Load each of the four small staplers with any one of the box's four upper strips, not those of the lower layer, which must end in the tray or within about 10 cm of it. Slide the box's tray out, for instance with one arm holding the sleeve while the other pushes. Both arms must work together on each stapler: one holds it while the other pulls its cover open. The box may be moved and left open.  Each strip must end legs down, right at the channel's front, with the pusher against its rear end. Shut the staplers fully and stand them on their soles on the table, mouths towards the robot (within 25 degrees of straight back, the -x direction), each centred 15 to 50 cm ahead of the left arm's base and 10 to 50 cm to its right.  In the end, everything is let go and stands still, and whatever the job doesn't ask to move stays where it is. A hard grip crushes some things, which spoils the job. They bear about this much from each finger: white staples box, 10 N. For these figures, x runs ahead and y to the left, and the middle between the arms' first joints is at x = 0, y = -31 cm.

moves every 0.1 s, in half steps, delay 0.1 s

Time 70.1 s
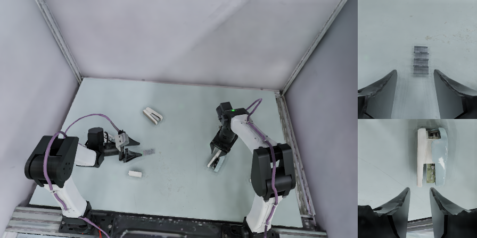C557 R546719348499600502581502442028 L462724356593524527527502404050

L499520482498506494500
L499514482500506494500
L499510482502504494500
L499508484502506494500
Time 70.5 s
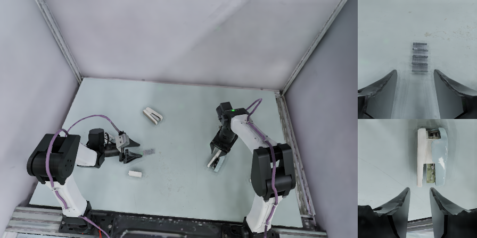C557 R546719348499600502581502442028 L462726356593524527527501404050

L499508482502506494500
L499508484500506494500
L499508484500504494500
L501504488
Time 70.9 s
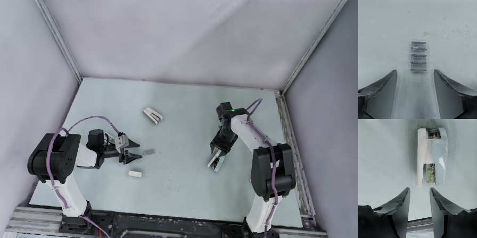C557 R546719348499600502581502442028 L462727355594523526527501404050

L502498494
L502496500
hold
hold
